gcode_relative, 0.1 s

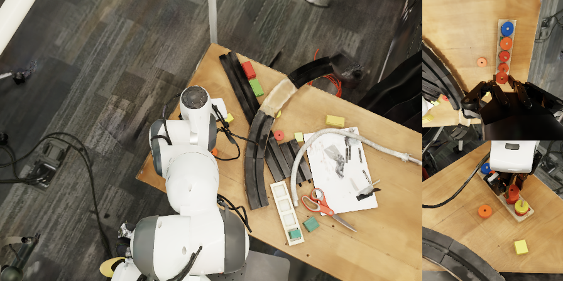R 540 146 90, 2 1 -100, 27 96 2, 35. Camera 164 -5 1408, 26 8 -96, 26 -96 0

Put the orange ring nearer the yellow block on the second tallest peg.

G91 G1 X0.1 Y4.7 Z-2.7 A-0.1 B-0.1 C0.0 S0.0
